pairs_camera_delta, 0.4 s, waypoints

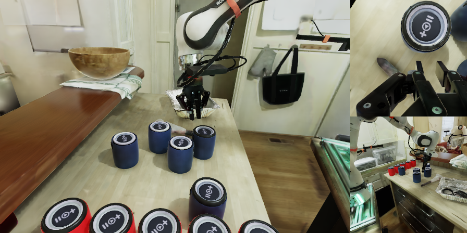R 75 -1 703, 10 97 20, -89 18 -42, 22. Camera 440, 4 -89 -45

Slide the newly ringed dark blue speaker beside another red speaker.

position x=-3 y=+45 z=+24 rotation rx=+0.3 ry=-1.0 rz=+0.0 grip=-1
